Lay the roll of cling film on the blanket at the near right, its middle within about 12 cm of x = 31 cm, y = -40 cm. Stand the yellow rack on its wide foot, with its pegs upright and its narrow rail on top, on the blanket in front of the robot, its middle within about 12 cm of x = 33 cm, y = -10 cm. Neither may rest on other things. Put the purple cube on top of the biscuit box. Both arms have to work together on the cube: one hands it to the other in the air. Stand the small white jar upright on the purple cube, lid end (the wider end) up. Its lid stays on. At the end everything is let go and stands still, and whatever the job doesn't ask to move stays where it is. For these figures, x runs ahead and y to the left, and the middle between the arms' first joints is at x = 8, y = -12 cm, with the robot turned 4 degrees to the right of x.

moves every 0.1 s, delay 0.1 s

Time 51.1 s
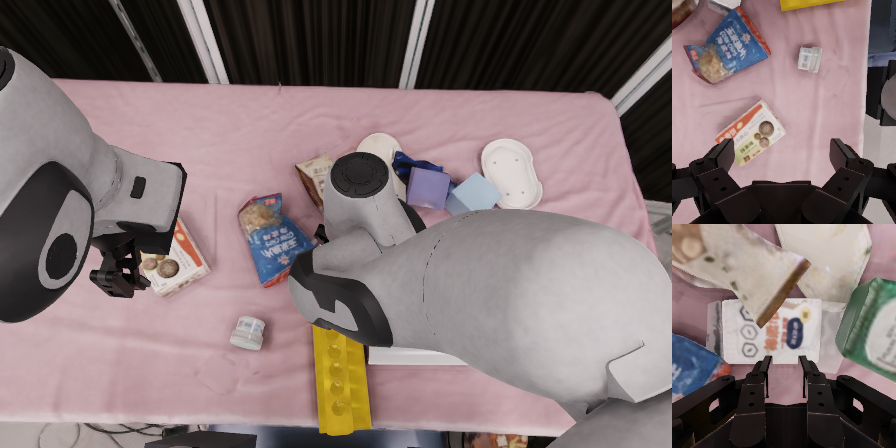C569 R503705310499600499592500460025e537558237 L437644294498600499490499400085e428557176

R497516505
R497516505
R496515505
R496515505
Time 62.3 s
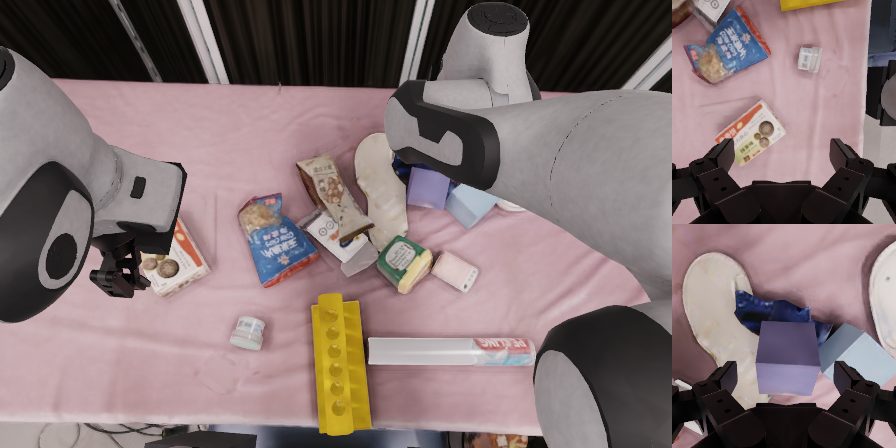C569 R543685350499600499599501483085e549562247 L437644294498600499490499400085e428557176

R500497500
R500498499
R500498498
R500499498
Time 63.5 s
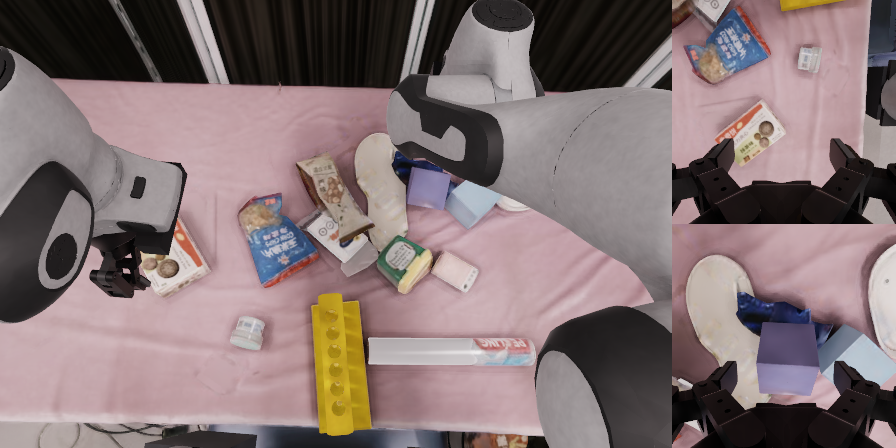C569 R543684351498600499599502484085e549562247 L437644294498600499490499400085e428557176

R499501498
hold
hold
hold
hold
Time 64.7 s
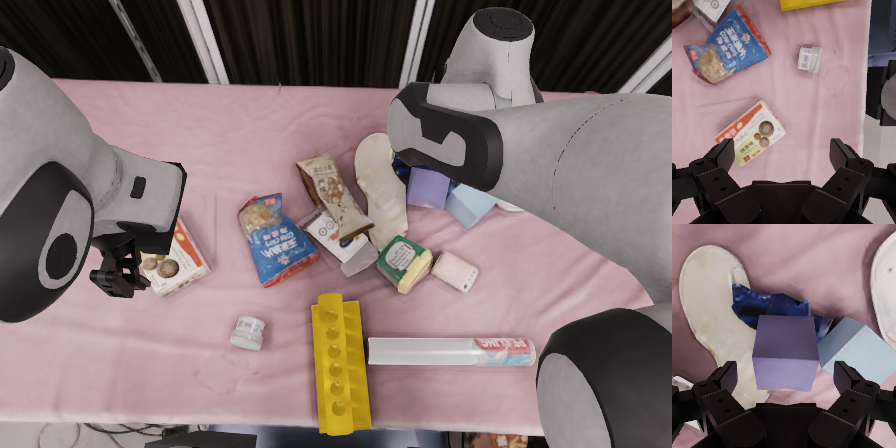C569 R543687348497600498598502481085e549562246 L437644294498600499490499400085e428557176

R500523504501504499500
R499521507502503499500
R499520508501503500500
R498518509501503500500
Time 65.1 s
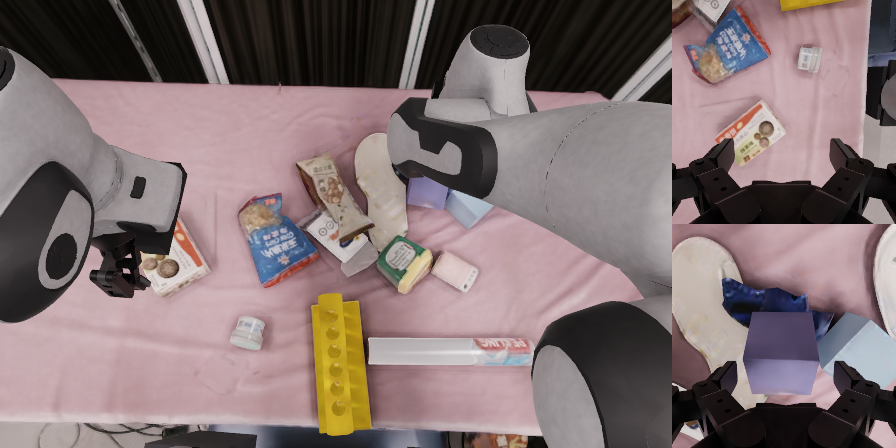C569 R544692347498600498598502480085e549563248 L437644294498600499490499400085e428557176

R498518508501503500500
R498517509
R498515509
R498512509
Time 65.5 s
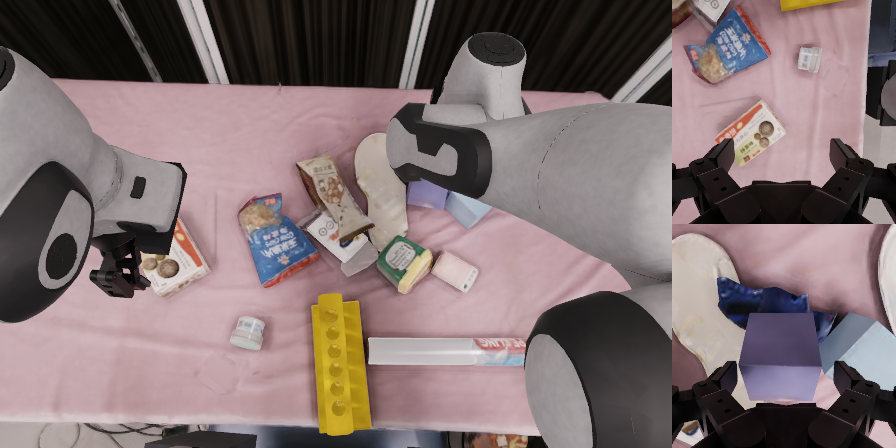C569 R544695346498600498598502479085e549564249 L437644294498600499490499400085e428557176

R498510509
R498508509
R498508509
R498507508
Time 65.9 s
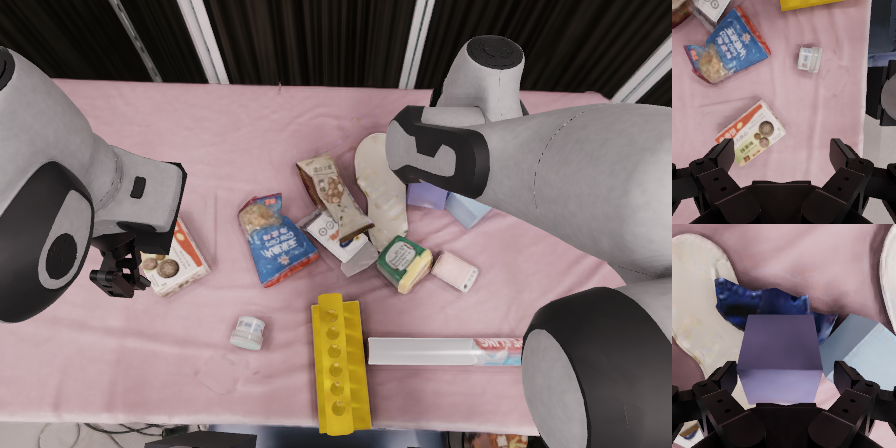C569 R544696347498600498598502479085e548564250 L437644294498600499490499400085e428557176

R498506507
R498503505
R499501504
R501499502
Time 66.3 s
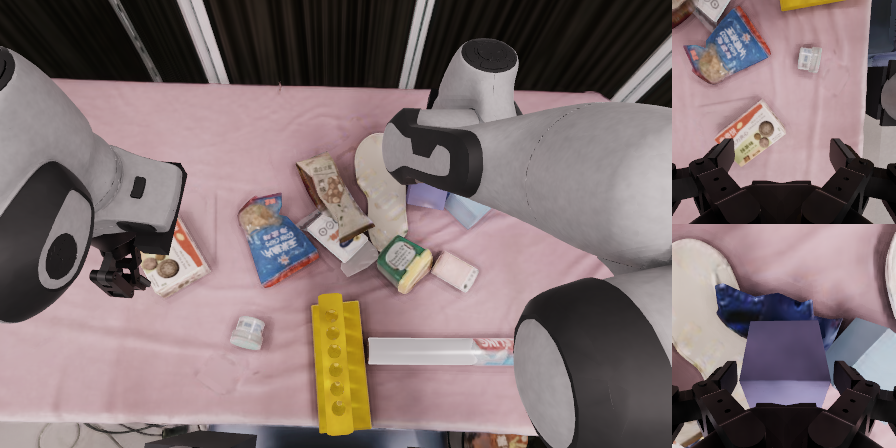C569 R543698348498600499597502477085e548566252 L437644294498600499490499400085e428557176

R502498500
R502498499
R501498498
R500499498
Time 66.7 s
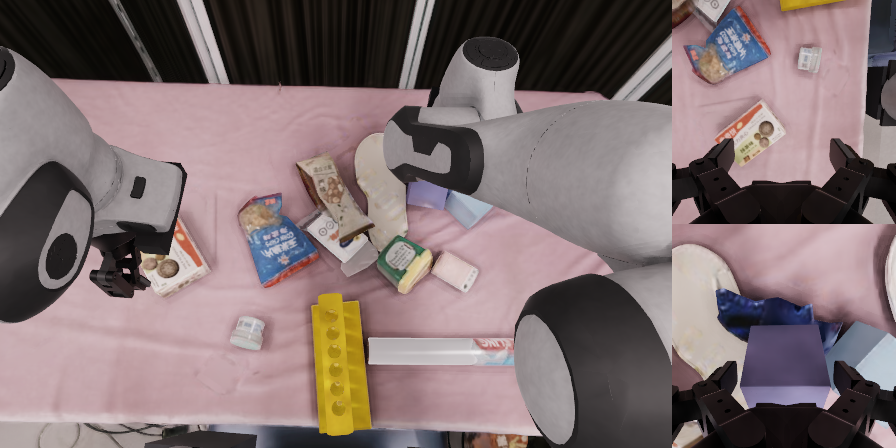C569 R543698349498600499597502477085e548566252 L437644294498600499490499400085e428557176

R500499498
R500499498
R501499498
R501499498
R501499498
R501499498
R501499498
R501499498
R501499498
R501499498
R501499498
R501499498
R501499498500499499460
R501499498500499499460
R501499498500500500460
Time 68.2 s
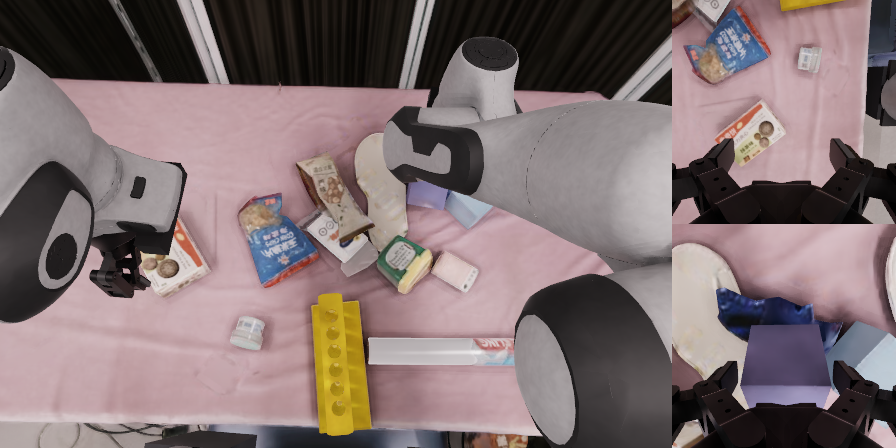C569 R543698349498600499597502477084e548566252 L437644294498600499490499400085e428557176

R500499498500500500460
R500500498500500500460
R500501499500500500460
R500500500500500500460
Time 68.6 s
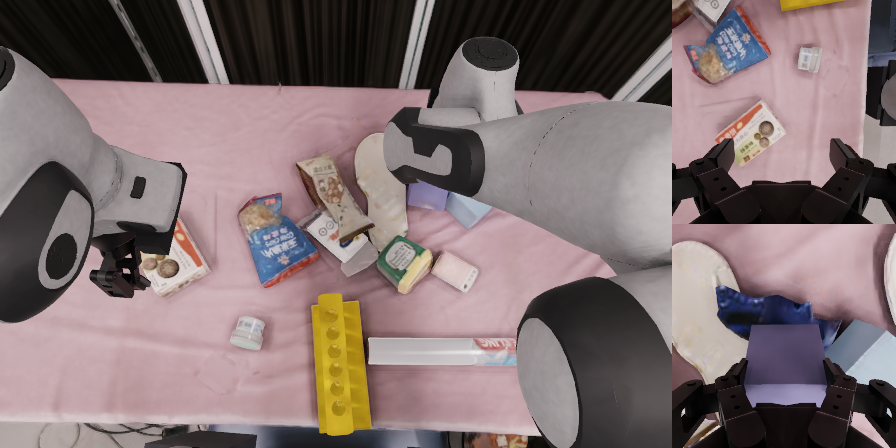C569 R543697349498600499597502478061e549566252 L437644294498600499490499400085e428557176

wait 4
R500496501 L502501501500499499500
R500492501 L504502503501497497500
R499480500 L511504507502493494500
R499469500 L517507512504489490500
R492460498498502501490 L521510515505487488500
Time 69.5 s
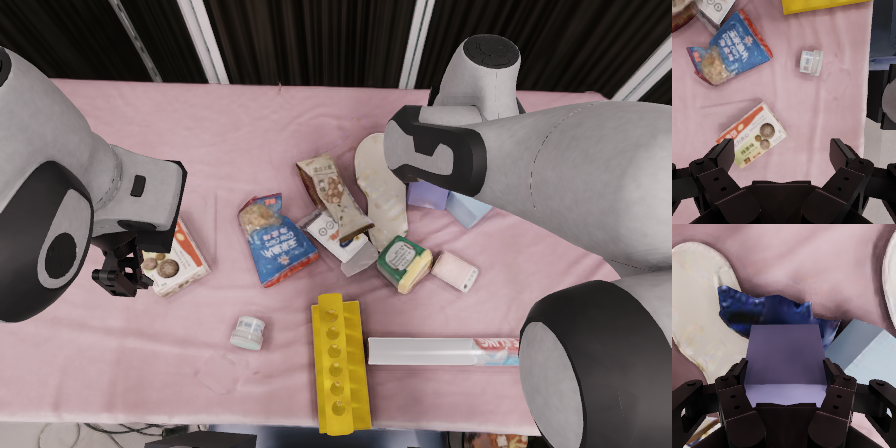C569 R543696349498600499597502478061e549565251 L437643294499600499491499400085e428557176

R485454496496504502490 L523512516505486486500
R482458496495505502490 L521512515503487488500
R473462496493507504490 L521512515503487488500
R466467495491509505490 L522512517503486488500
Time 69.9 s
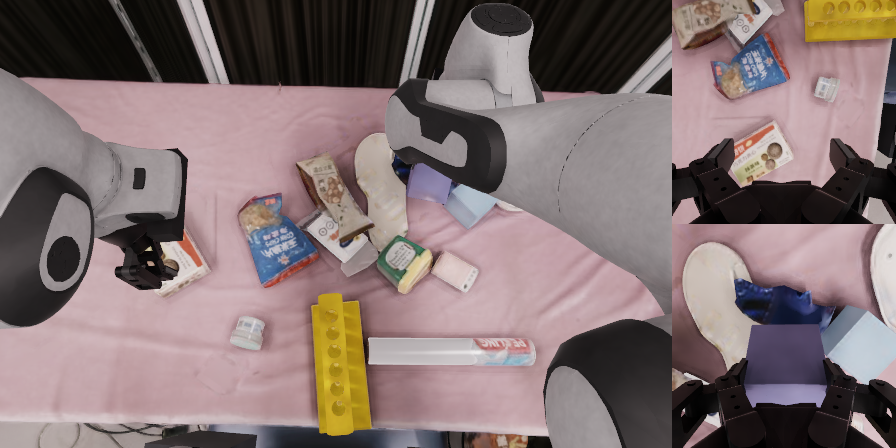C569 R541683346496600495597502476061e549561245 L443645298512599506505505400085e427557177

R462473496490510506490 L522512517503487488500
R455478495488511508490 L524513518503486486500
R450481495486513510490 L526514519503485485500
R459488497488511508490 L521512516502487488500
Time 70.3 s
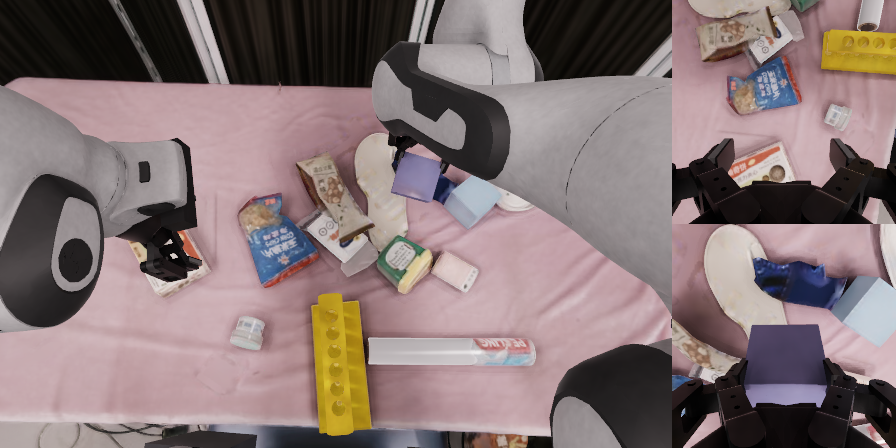C569 R533675343493599487595503469061e549559242 L448647302521597511516508402085e427556178

R457492499487512509490 L523513516503486488500
R453497499485513510490 L525513519504485486500
R447500498482515511490 L528514521505483484500
R444501498481516511490 L529516521504482483500
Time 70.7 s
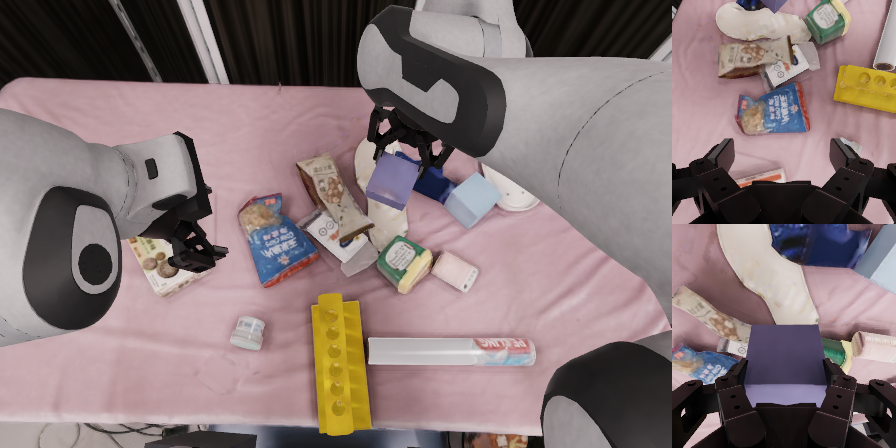C569 R521669338482595474590505457061e548560244 L456650307533592521532510406085e424555181

R443502499481516512490 L529517521504481483500
R443501499481516512490 L528517522504481483500
R458502503486512509490 L519514516502486489500
R462501504487511509490 L517514515502489491500
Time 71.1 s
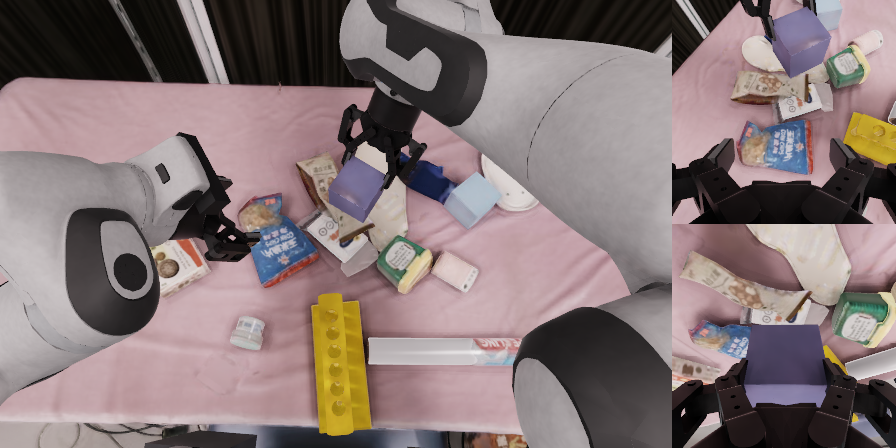C569 R507669334470587461583504444061e546564249 L465653312544583533550507414085e420553187

R464499504488511509490 L514512516502490491500
R464498502488511509490 L514511517503490491500
R471498504491508507490 L510510513502493495500e501493528
R473499505492508507490 L508510512502494496500e504494527
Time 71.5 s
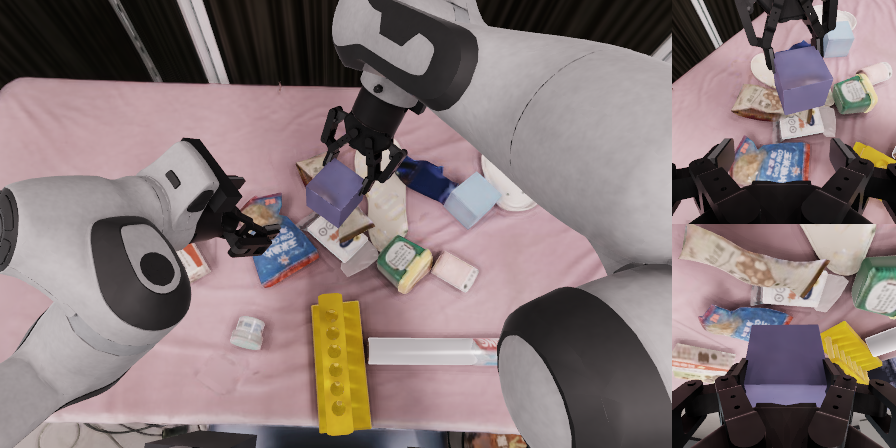C569 R499669332462581455577502437061e546567252 L470655315549577540560503420085e417552193

R475499505492507507490 L507507513502495497500
R476498505492507507490 L507506515502495497500
R478499506493507506490 L507506514502495498500
R479499507493506506490 L506506514502496498500
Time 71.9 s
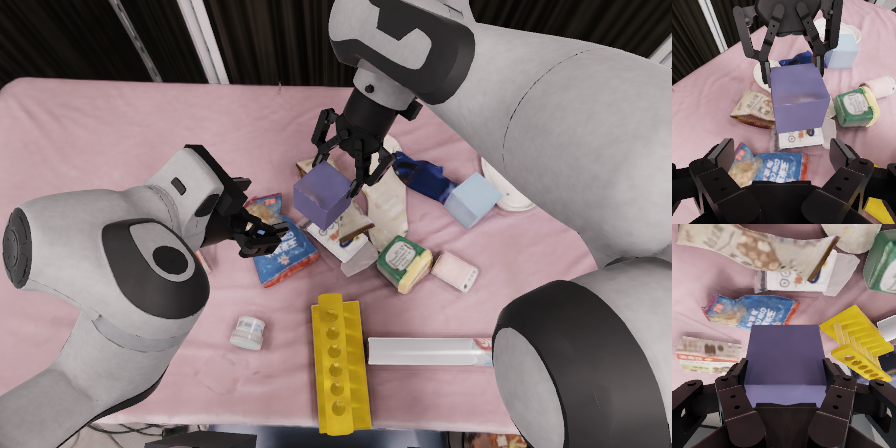C569 R495669331457577453574500433061e545568254 L472656316551574544564500424085e417551197

R479499506494506506490 L505507514502496499500
R479499506494506506490 L505507514501496499500
R480499506494506506490 L505507513501496499500
R483499507495505505490 L503506512
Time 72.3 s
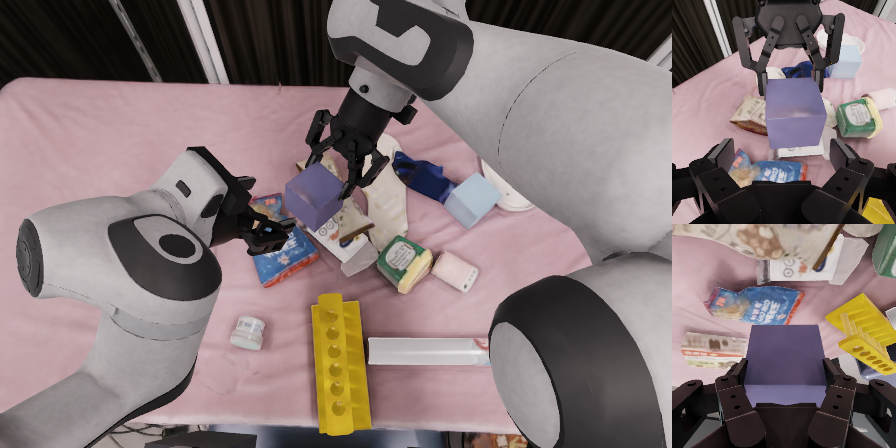C569 R492669330454574451572499430061e545569255 L474657318552571547567499426085e417550201

R486499508496504505490 L501505511
R488499509497503505490 L499505510
R488499509497503505490 L499504509
R489499509498503504490 L499504508
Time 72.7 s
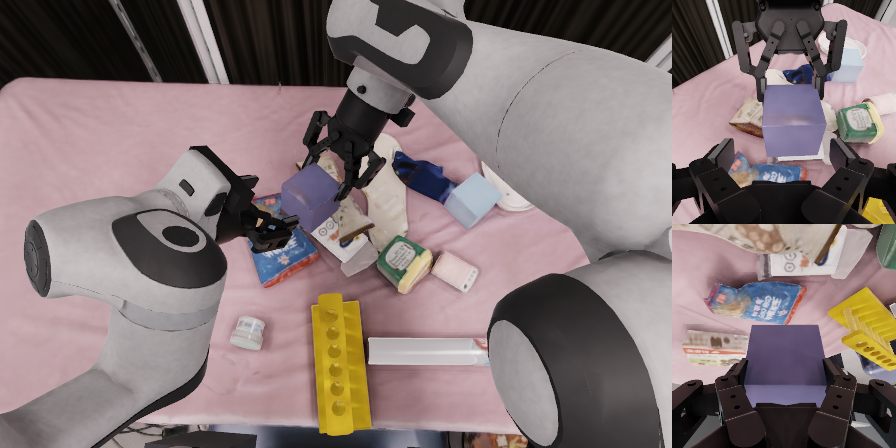C569 R491669330453573451571498429061e545569255 L475657318553571547568498427085e417550203

R489499509498503504490 L499504507
R491500508498502503490 L500504506
R494501506498501502490 L500503505
R497501503 L500502503
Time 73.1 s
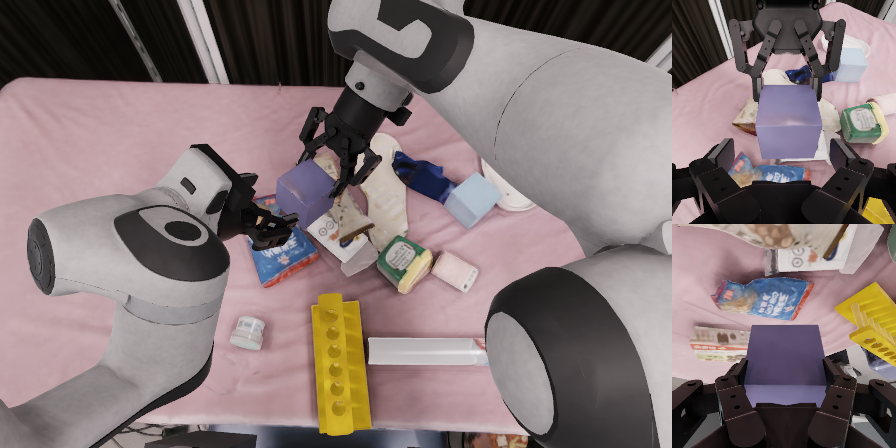C569 R489668331450571451570499428061e545570256 L475657320552571548569499427085e418550205

R498500501
R500499500
R500498499 L500499499
R501498498 L500498498
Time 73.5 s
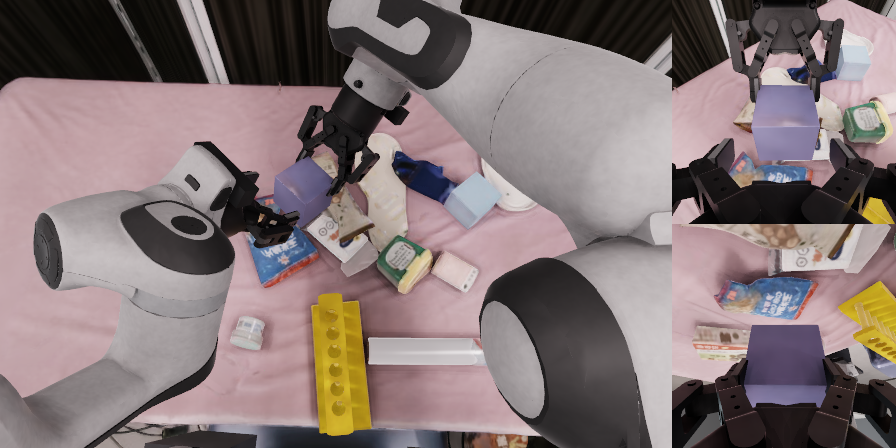C569 R488669333449570450569499428061e545572258 L475658321551572548569500428085e419549206

R501498498 L500498498
R501499498 L500498498
R501499498 L500498498
R501499498 L500498498
R501499498 L500498498
R501499498 L500498498
R501499498 L500498498
R501499498 L500498498
R501500498 L500498498
R501501498 L500498498
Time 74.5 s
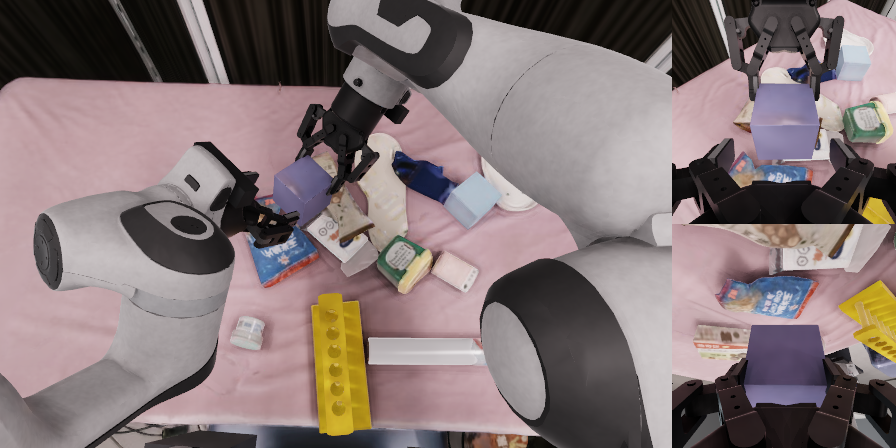C569 R487668333449570450569499428061e545572258 L475658321551572548569500428085e419549206

R501501498 L500498498
R501501498 L500499498
L500499498
L499500498
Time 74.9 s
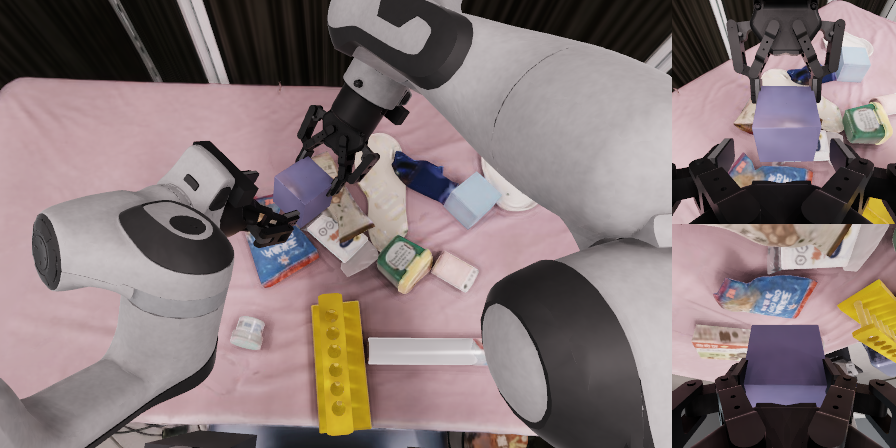C569 R488668332449570450569499428061e545571258 L475658321551571548569500428085e419549206

L499501498
hold
hold
hold
